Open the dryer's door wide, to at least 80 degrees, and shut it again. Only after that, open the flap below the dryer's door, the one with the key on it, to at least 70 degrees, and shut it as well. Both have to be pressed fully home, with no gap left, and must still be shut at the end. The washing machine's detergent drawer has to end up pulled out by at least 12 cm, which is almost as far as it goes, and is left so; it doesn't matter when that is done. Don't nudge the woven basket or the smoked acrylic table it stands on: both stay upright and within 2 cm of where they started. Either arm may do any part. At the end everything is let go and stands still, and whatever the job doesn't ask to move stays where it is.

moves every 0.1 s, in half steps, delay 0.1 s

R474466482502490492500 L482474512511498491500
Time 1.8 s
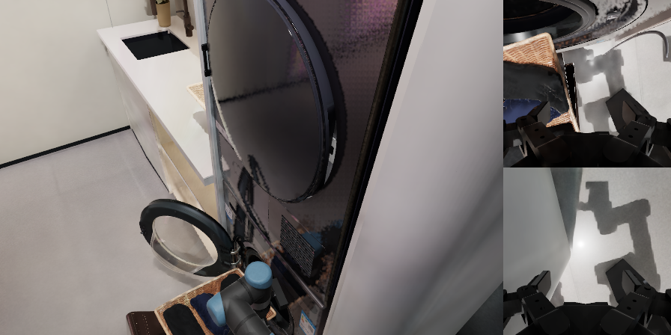C542 R614787313502600500531499405085 L504788377500600499532499405085

R447434467502478484500 L465446524524494480500
R426408453504470478500 L450426532533492472500
R426408453501470480500 L448428531533492472500
R423408454503470480500 L447430529532494473500
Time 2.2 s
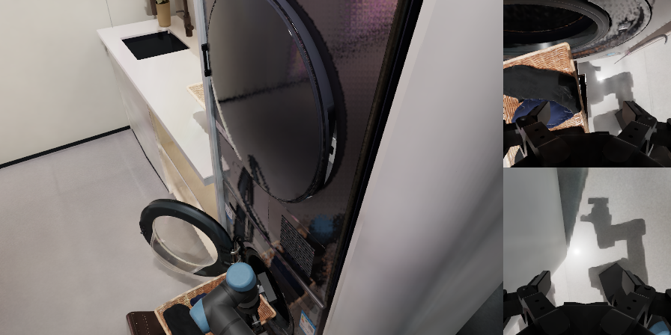C542 R605776308511599502543497410085 L498778381512598514536509407085

R422408458503470480500 L447430529532494473500
R420408466507470483500 L448430530532492473500
R420406474506470485500 L448430531532492473500
R417406486509468488500 L450430530534492474500
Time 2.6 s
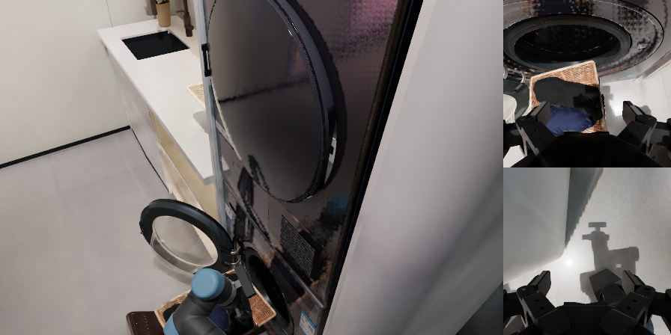C542 R592759301522597509558494419085 L490764387528590534542521412085

R415406493511468491500 L453430529534494474500
R414408504514468495500 L462432527533494476500
R413408514515468500500 L464432525533496476500
R415410524518468503500 L471432523535496478500
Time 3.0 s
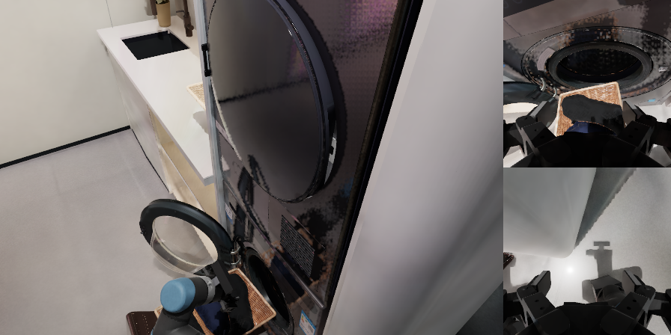C542 R574739301524595523575497434085 L481749393541572556551533420085

R414412533517470505500 L473430522535496478500
R413414537519470507500 L480430521537496479500
R413414538517470507500 L482430520537498479500
R415414539519470507500 L493432519538498483500
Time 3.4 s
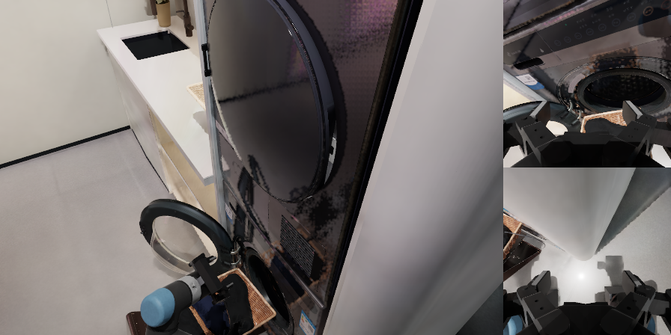C542 R561725306516592536585506448085 L478736397547554570557542429085

R413412538519470507500 L497432518537498485500
R415412539519470507500 L505434518539498486500
R415412539519468507500 L508434517539498486500
R418410542519470505500 L512434516539498486500
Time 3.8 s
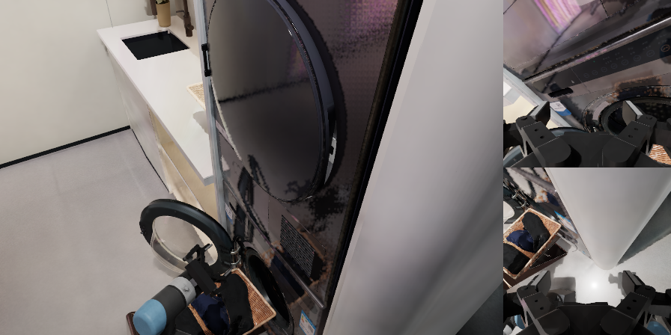C542 R545708313504587549593515466085 L477722400551529581563552442085

R423408541522472504500 L512432516539498488500
R428404545524476502500 L514432516539500488500
R435400547527476501500 L515434514539500488500
R445396551530480498500 L515436512539500488500
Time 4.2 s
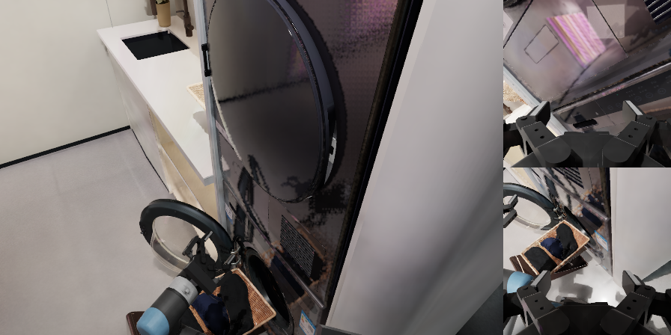C542 R532691320493579561597520485085 L479708402552503586568560457085

R451394551532482496500 L516434511539498486500
R461392554535488495500 L515434506539498486500
R466390555535490493500 L516432500538500483500
R478388556538494492500 L517430492538500483500
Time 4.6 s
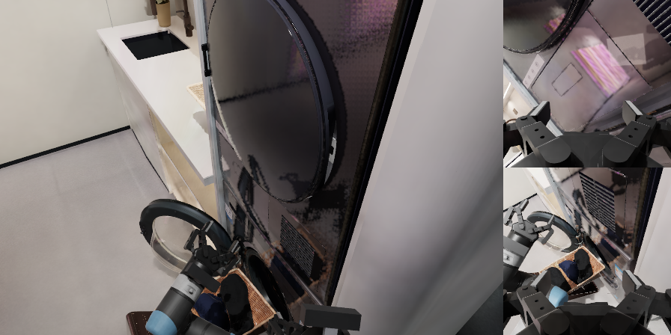C542 R523668331488563577598519500085 L482693403549473582575562476085

R487388556540496490500 L518430486536502481500
R497390555540500490500 L517430482537500479500
R499394556540502490500 L516432479535502478500
R504396555540504490500 L517432476535502476500
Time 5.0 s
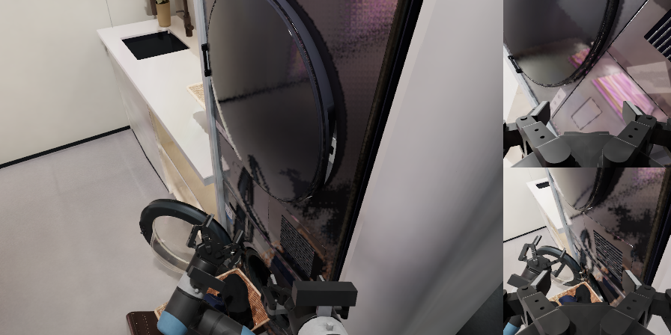C542 R521650340489545589599513505085 L484681400545451574582556487085

R504396555542504491500 L518434474535502478500
R506396553540504490500 L518434472535502476500
R504396553540504490500 L518434472535502478500
R506396553540504490500 L518434472535502476500
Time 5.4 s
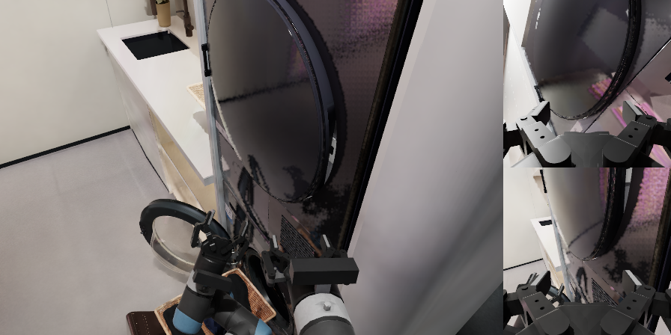C542 R522630349494520598600506505085 L487669395537429560589545498085

R506396555540504490500 L518434472535502476500
R505436536525502492500 L511460482523502485500
R501476519509502496500 L506484493510502494500
R499504502 L504504501
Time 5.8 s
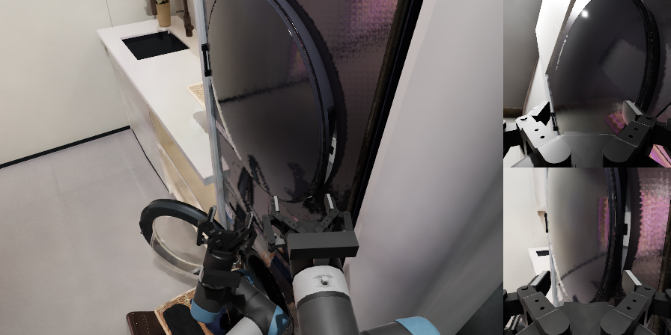C542 R523614357496500600600500504085 L489658390528415545594534504085

R499504502 L503502503
R499504502 L503502503
R499504504 L501502502
hold
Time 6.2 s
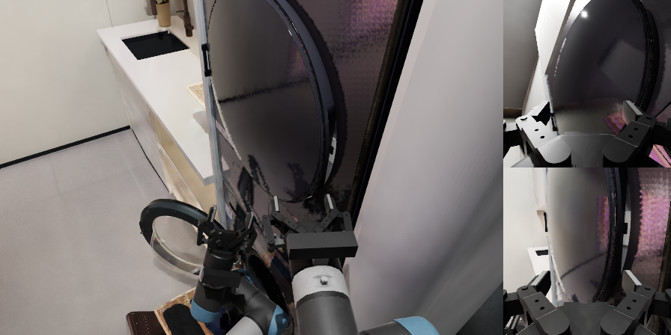C542 R523615357497500600600500503085 L489659390529415544594534504085

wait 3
R505500512
R511498522498500499500
R514496525
R514494525497500497500
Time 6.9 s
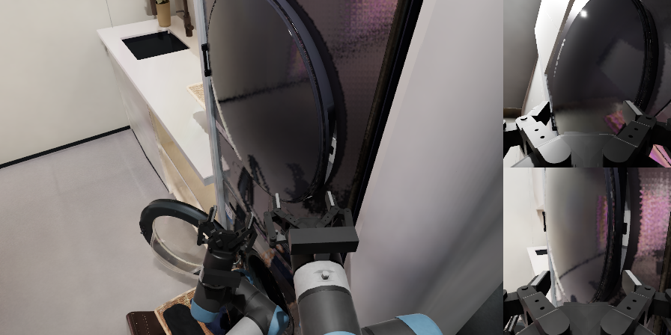C542 R524614359497501600600500503085 L490659391529415545594534504085

R515496527
R516496525497500497500
R503496526498498499500
R489492524
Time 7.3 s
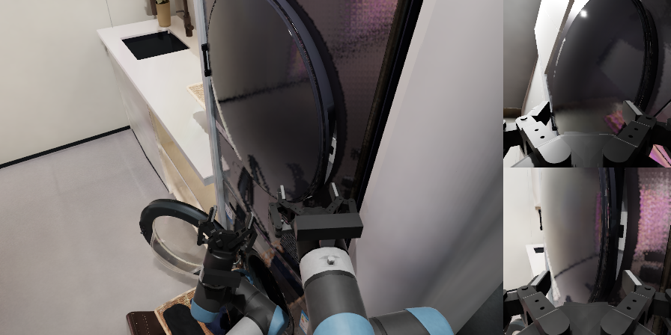C542 R527614364496503600600498504085 L490659391529415545594534504085

R482492528500494500500
R481492526
R478496511502494501500
R472498497
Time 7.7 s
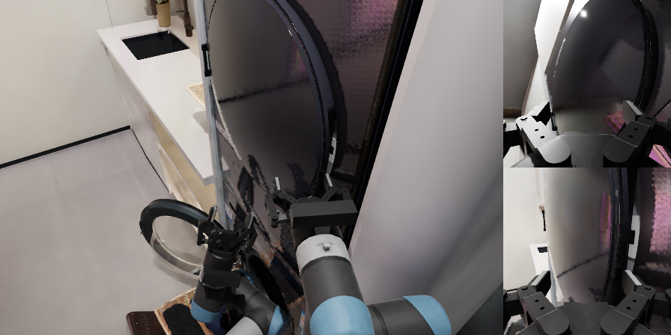C542 R523612368493503600600498507085 L490659391529415545594534504085

R471500486503496503500
R469498483503496503500
R471498484505496504500
R470498481504496501500
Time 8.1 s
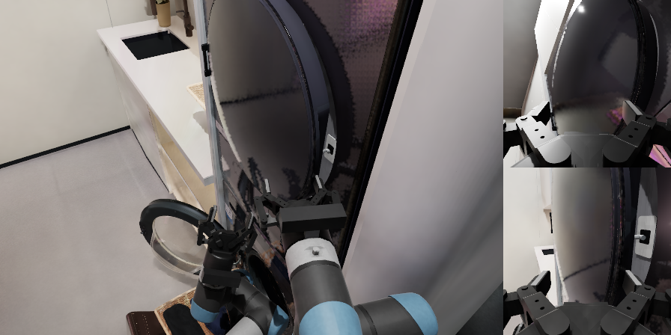C542 R519612366491501600600500509085 L490659391529415545594534504085

R472498482504496501500
R472498482504496501500
R471498484505498504500
R471498486507498504500
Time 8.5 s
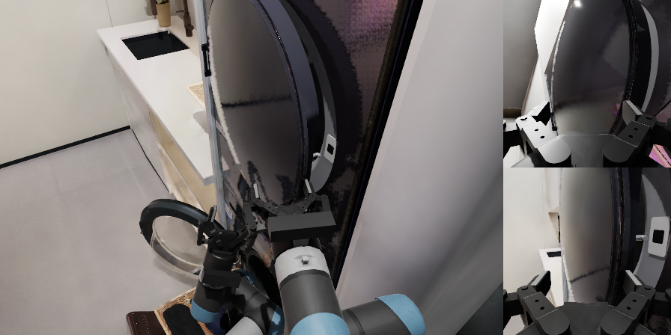C542 R513612363489498599599500511085 L490659391529415545594534504085

R469498485508498502500
R468500487506498502500
R469498485506500502500
R470500488506500502500
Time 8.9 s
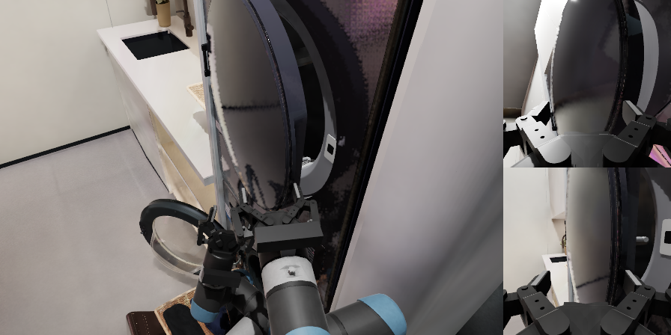C542 R508612361488494599599501512085 L490659391529415545594534504085

R468500487508500502500
R468502489506498502500
R467502491506498502500
R469502492506500500500
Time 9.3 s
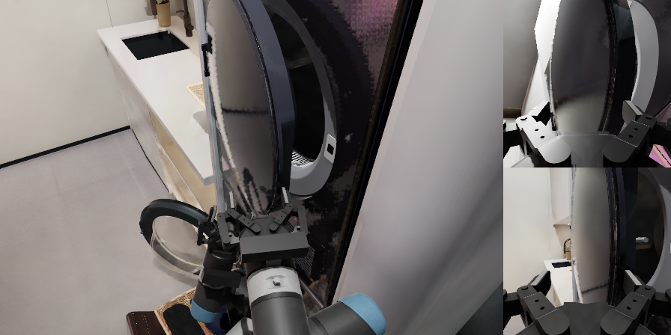C542 R503612358488490599599502512085 L490659391529415545594534504085

R467502491506500500500
R467504491506500500500
R465504492
R467502493506500502500
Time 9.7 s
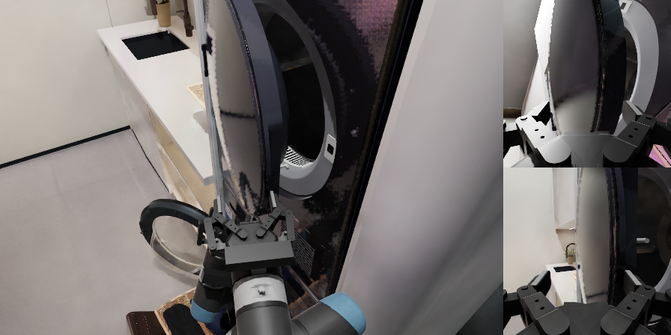C542 R497612356488485598599502513085 L490659391529415545594534504085

R467502493506500502500
R469502492506500500500
R467502493506500500500
R481504485 L502492507498500499500
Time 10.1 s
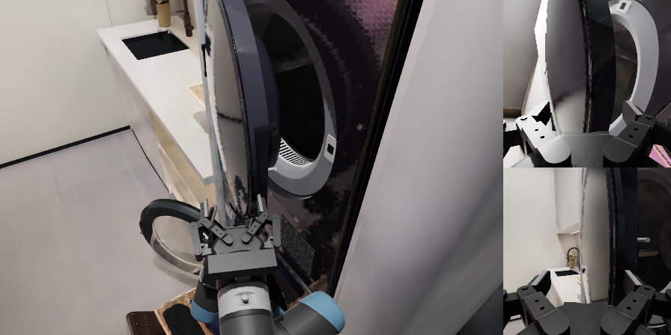C542 R492612355488482598599502513085 L490659391529415545594534504085

R496508478 L504482516496500501500
R508512471 L506474522494500500500
R508510469501498498500 L506474522494500498500
R509510467 L508476523494500498500
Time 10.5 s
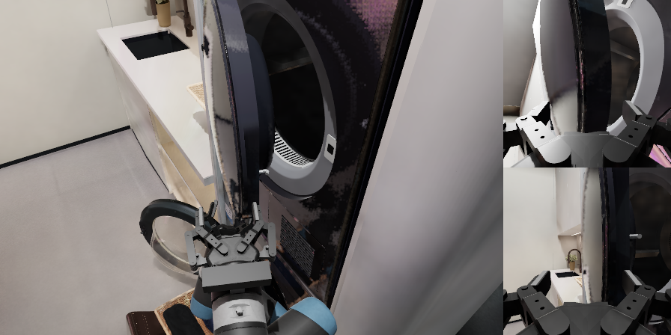C542 R491613351488481597599502513085 L490656393529416547594534503085

R508508469 L506476522
R509508475 L494486513499502498493
R512506480 L479494502502506494493
R512508485498498499500 L470502496504508493493
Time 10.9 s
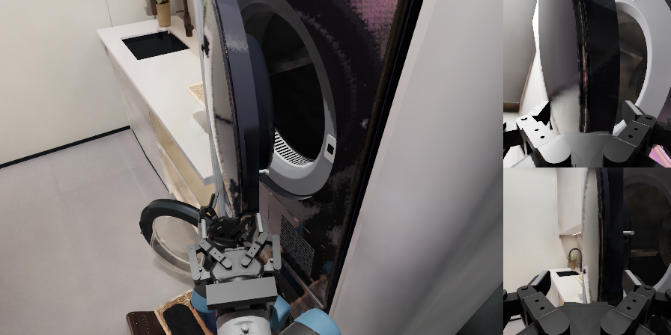C542 R492615346487481597599501513085 L490652396528417548594533502081

R512508485 L470502496504508493500
R512508485 L470502496506506493500
R512506485 L470502496505506495500
R512506485500502500500 L468502495505506495500
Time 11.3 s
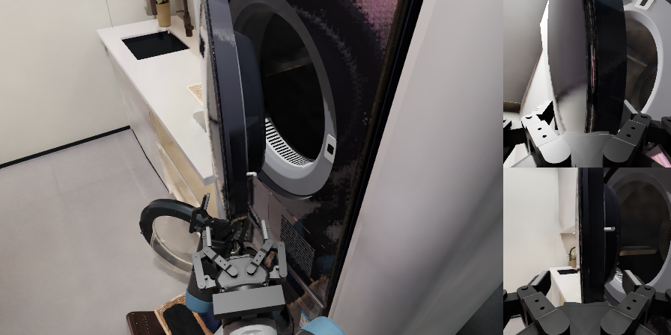C542 R494617343486482597599501514085 L483653394527414544596529498078

R510506486 L472502495504506495500
R510508486 L471502498504506493493
R512508485498500499500 L470504502506508493493
R513510483 L468504504506510493493
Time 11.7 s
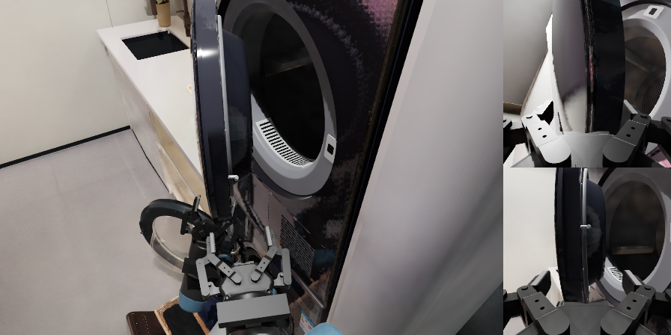C542 R496618341487482598599501513085 L478653393525412541597526495074

R513510483 L468504504506510493500
R513510483 L468502504506510493500
R513508483498500499500 L468502504506510493500
R512508485 L470502502506510493500
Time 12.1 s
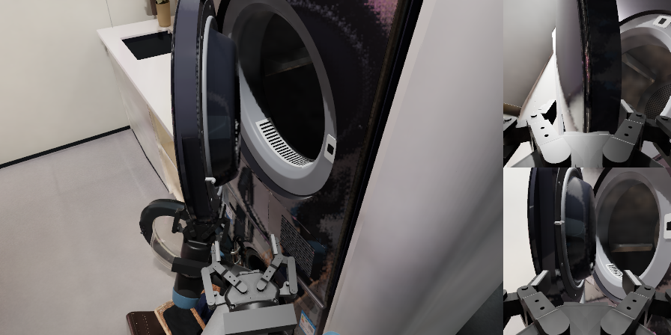C542 R498620338487483598599501513085 L472654394524410536597522490071

R513510483 L470502504504510493500
R515510483499502502500 L469502506504508493500
R515510481 L467502508504510493500
R515510481498502499500 L469502506506510491500
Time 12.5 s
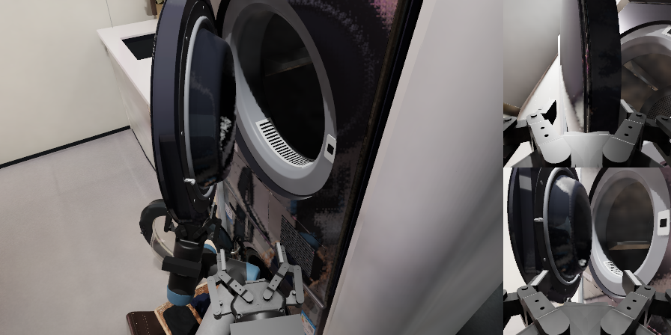C542 R501622335488484598599501512085 L466654394522408532597518484071

R514512479 L469502508506510491500
R513510481 L469502506506508493500
R513510483 L468504510504508493500
R513510483498500499500 L468504510502510494500
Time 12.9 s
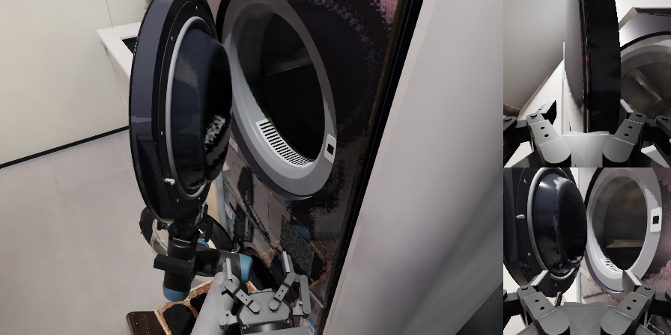C542 R503624332488485598599500512085 L460655395520406527597514479071

R513510483 L470502512502512492500
R513510483 L468502512502512494500
R512510485 L470502512502510492500
R512510485498500501500 L468502512502510494500
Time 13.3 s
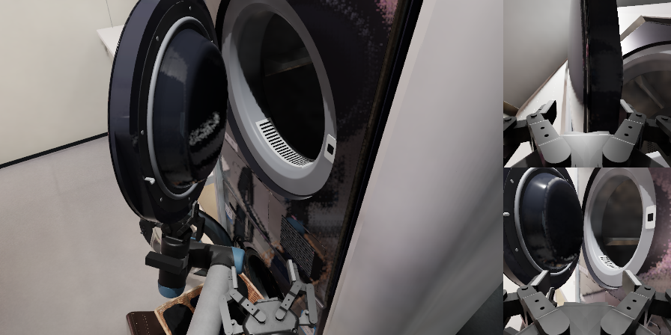C542 R505626330488486598599500512085 L455655396518405525596510473071

R512508485 L470502511502510494500
R512508485 L470502512502510494500
R512510485 L471504515502510494500
R513510483 L469502516502510494500
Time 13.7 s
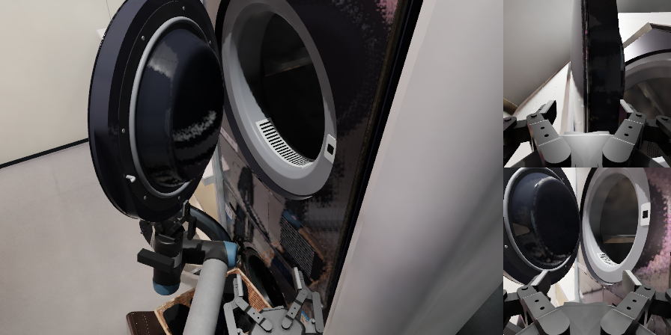C542 R507627327488487598599501512085 L450656398516404524594507467071

R513510483498502499500 L469504516500512494500
R513510483 L469504516500512494500
R511510484 L471504517500512494500
R511510484 L471502517502510494500
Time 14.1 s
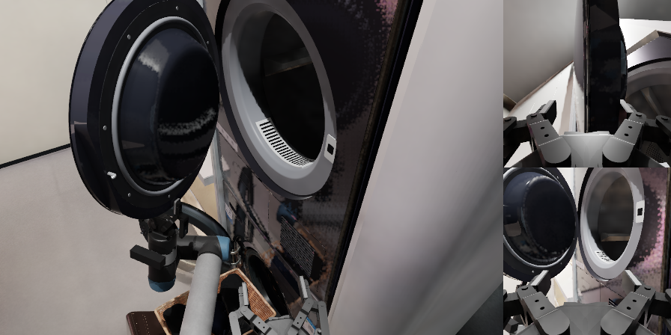C542 R509629324489488599599500511085 L444656400514404523591504460071

R511508484 L472502517501510496500
R512510485498500499500 L472502519501510496500
R512510485 L471504521499512498500
R512510485 L471504521499512498500
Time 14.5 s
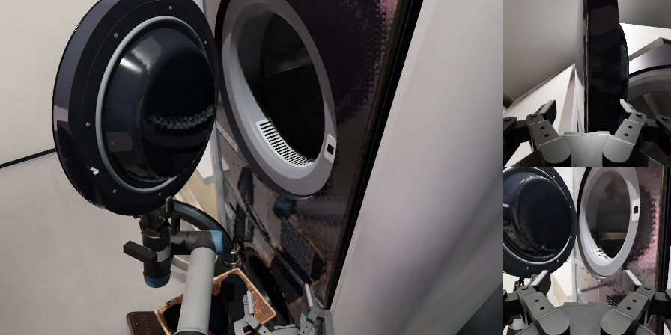C542 R511631322489488599599500511085 L439657403513403521589502454071

R513510483 L471504521501512498500
R513510483498500499500 L471502521501512498500
R512510485 L473502522501512498500
R512510487 L475502522499512498500
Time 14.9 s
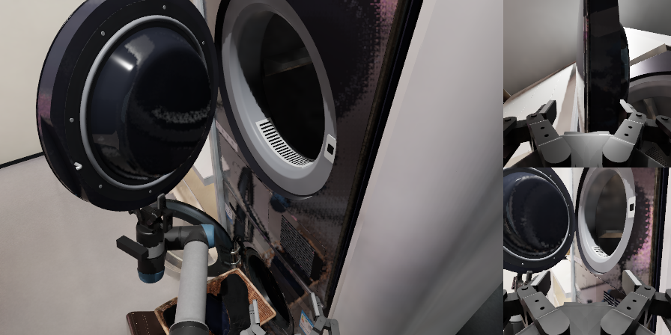C542 R513632319489489599599500511085 L434657406513403521585500447071

R511510484 L477502525500512500500
R512510485498502499500 L476504527500512500500
R512510485 L476504529500512500500
R512510485 L476504527500512500500
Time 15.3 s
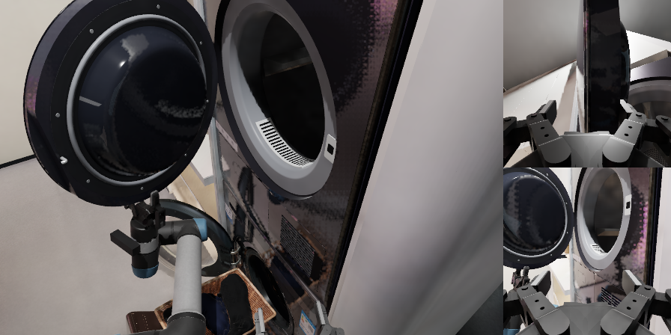C542 R515634316489490599599500511085 L430657410515403520581500441071

R511510482 L474502526500512500500
R511510484 L477502525500512500500
R507506489 L478504527498512499500
R503504497 L480504528498512501500
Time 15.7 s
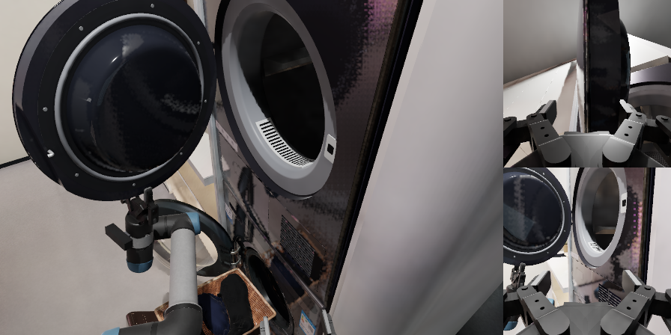C542 R517636314490491599599500510085 L426657414516403519576500435071

L479504532498512501500
L480502530499512502500
L480504530499512502500
L482504528499512502500
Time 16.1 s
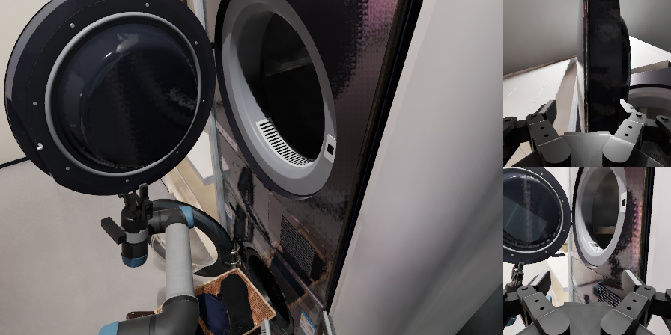C542 R517636313490491599599500510085 L422657418518403518571500429071

L482504526498510501500
L485502523498508499500
L488502520498508499500
L490504520500508500500
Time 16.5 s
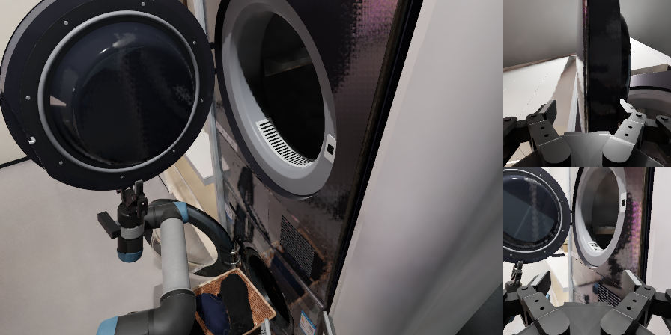C542 R517636313490491599599500510085 L419658422520404518566500425071

L488504520499508502500
L489504518
L491500516498504501500
L494498515498504499500
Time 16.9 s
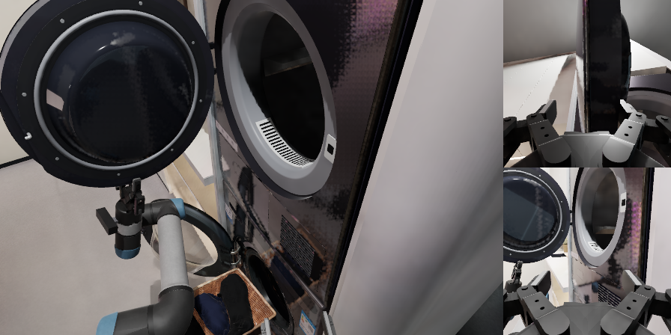C542 R517636313490491599599500510085 L418658425522404517563500422071

L494496513
L495498511500504500500
L495498511
L495498511
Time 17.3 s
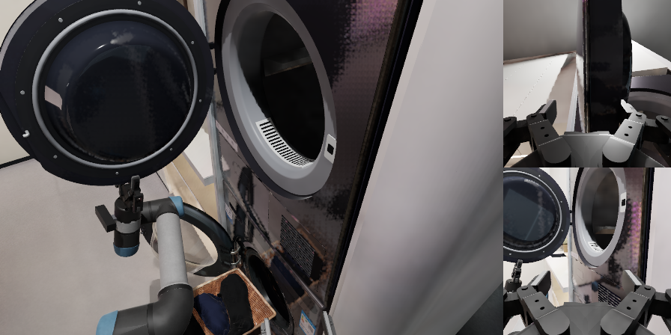C542 R517636313490491599599500510085 L417657426522404517561500421071

L495498509500502500500
L495500509
L497500510
L497500510500502500500
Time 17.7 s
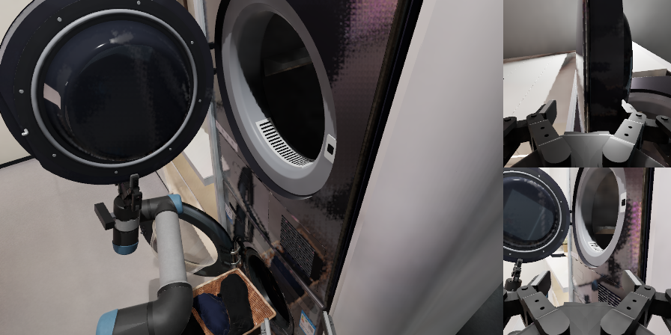C542 R517636313490491599599500510085 L416656427522404517560500420071

L497500510
L495500509
L495500509500502500500
L495500509
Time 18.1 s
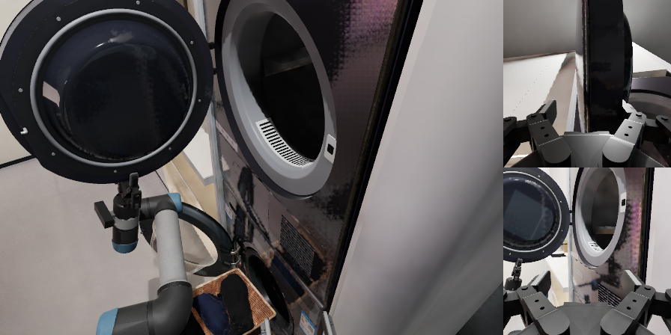C542 R517636313490491599599500510085 L416655428523404516559500419071

L497500510
L497500510498502499500
L497500510
L495500509
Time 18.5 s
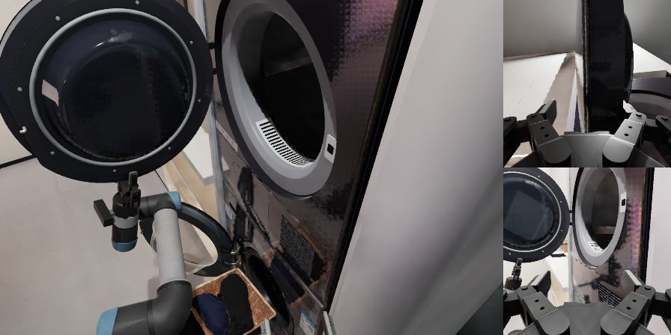C542 R517636313490491599599500510085 L416655428523404516558500419071

L496500507
L498502506
L498502506
L498504506
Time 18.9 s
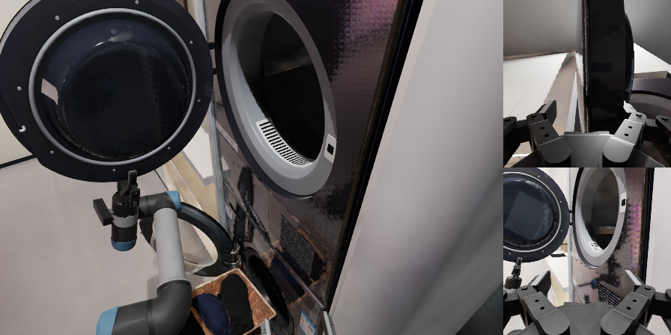C542 R517636313490491599599500510085 L415655429523404516558500418071

L499502504
hold
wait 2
L508500492
L517502482502496501500
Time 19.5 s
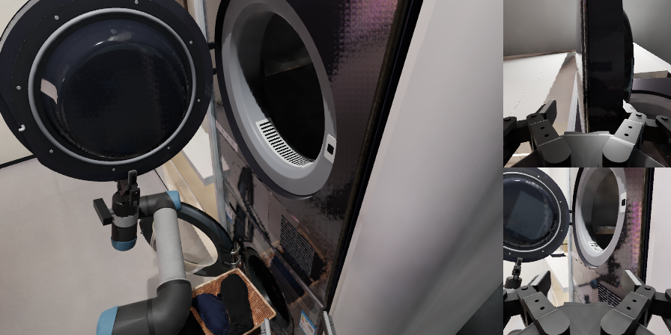C542 R517636313490491599599500510085 L415655429523404517558500418071

L523500475502494501500
L524498471502492501500
L525496469499494502500
L518496478
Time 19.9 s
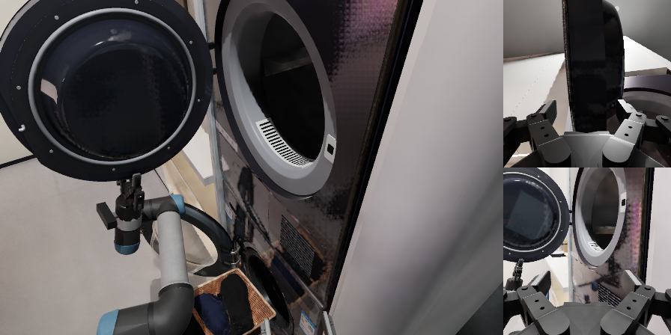C542 R517636313490491599599500510085 L419656426523404517561500421071

L518496478501496502500
L519496476502494501500
L525498468502492501500
L525496468502494501500
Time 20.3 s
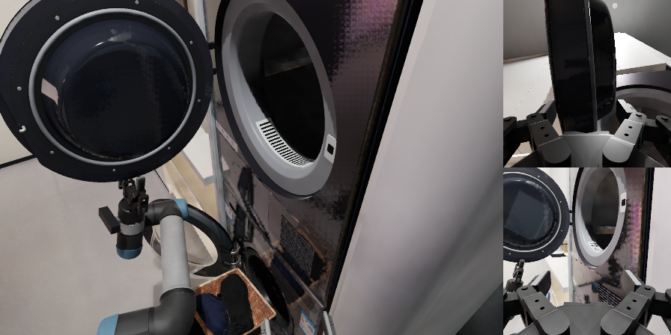C542 R517636313490491599599500510085 L422656423523404519564500423071

L525496468501494502500
L516496478
L520496479501494502508
L523496477503492505508
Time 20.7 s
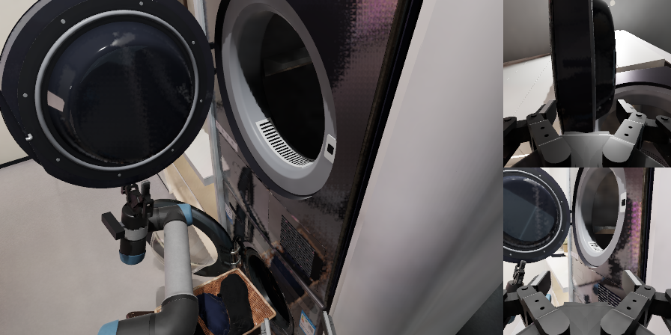C542 R517636313490491599599500510085 L425656419523405519566501425071

L531494471502490507508
L529494471502490509500
L529494471500490508500
L529496471500490508500
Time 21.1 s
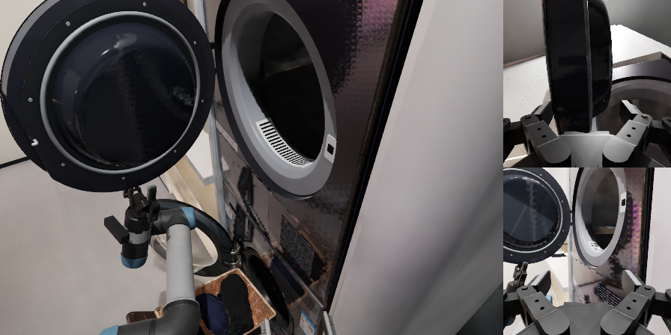C542 R517636313490491599599500510085 L430656415526406521571504430079

L528496472500490506500
L530496473502492507506
L530498475504492507506
L532498475504492509506
